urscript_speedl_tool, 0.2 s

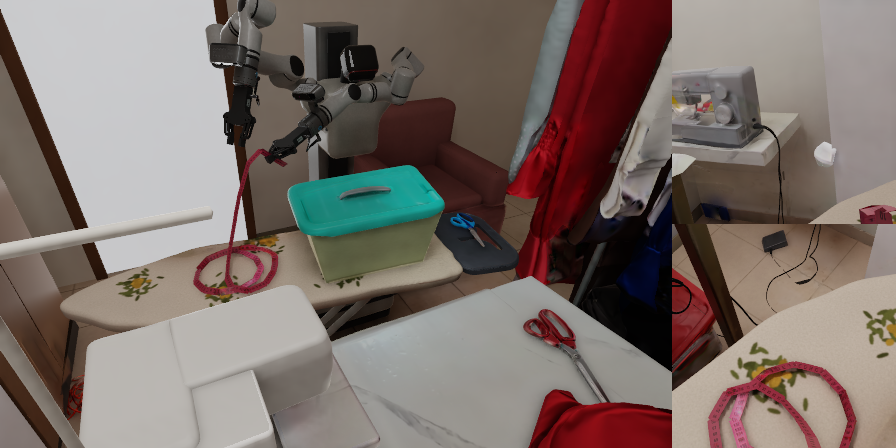R -257 353 961, -17 90 -40, -89 3 46, 31. L -176 403 960, -66 34 -67, -68 13 73, 1. Camera 644, 0 53 85, 100 0 0

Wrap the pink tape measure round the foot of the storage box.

speedl(in_tool([-0.052, 0.163, 0.039, 0.51, 0.26, -0.95]), a=5) # right
rq_move(97) # right
speedl(in_tool([0.055, 0.012, -0.017, 0.04, 0.11, 0.10]), a=5) # left
rq_move(255) # left
